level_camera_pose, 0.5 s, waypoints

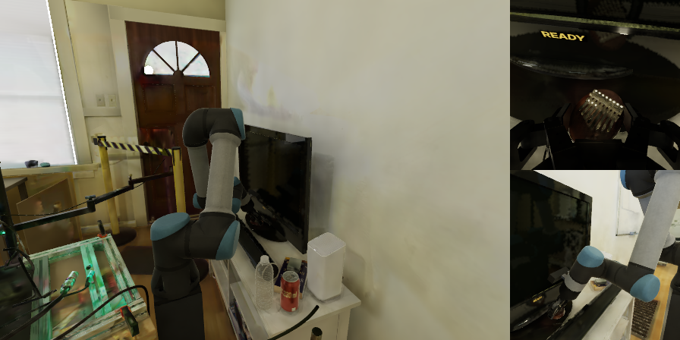R 12 612 1224, 44 86 27, 52 0 -85, 58. Camera 676, 0 25 97, 100 0 0
R503653556544586527552500415058

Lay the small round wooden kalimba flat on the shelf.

R487632539543590513529500404018
